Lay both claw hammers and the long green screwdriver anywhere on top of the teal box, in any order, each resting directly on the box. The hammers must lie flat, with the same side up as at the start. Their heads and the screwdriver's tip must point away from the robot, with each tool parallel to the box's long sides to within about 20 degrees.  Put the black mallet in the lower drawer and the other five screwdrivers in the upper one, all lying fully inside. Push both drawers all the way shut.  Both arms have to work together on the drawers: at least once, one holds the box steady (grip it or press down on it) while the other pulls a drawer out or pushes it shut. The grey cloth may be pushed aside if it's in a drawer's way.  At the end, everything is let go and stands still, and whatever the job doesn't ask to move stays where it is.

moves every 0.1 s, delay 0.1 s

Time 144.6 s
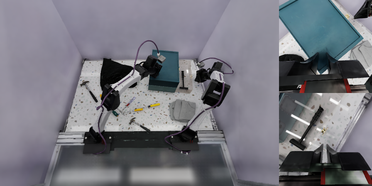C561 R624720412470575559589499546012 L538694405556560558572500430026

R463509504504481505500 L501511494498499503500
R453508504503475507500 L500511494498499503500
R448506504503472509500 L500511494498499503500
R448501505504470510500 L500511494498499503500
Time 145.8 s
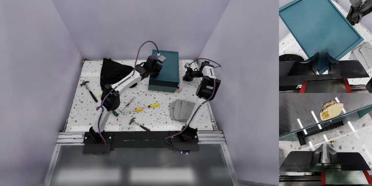C561 R594724416426558534543502590012 L538694405555559559573501432026

R466492499507487512500 L499509495497501502500
R468492499505489511500 L499509496497501502500
R470493498503492509500 L499509495497501502500
R473493498502495508500 L499509495497501502500
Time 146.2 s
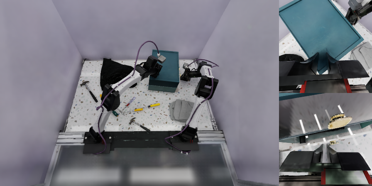C561 R589724417421553530535499594012 L538694405555559559573501432026

R475493497501497507500 L499508496498501502500
R476494497500498507500 L500508497
R476493497500498506500 L500508497
R477490498500499506500 L500508497
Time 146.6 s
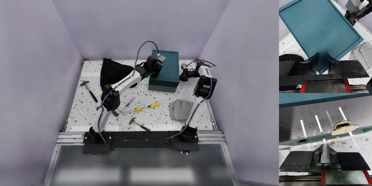C561 R585725417419551528532499595012 L538694405555559559573501432026

R480488498500499506500 L500507497
R483486497500499506500 L500507497
R487483498501499505500 L500507497
R488483498501499505500 L500507497
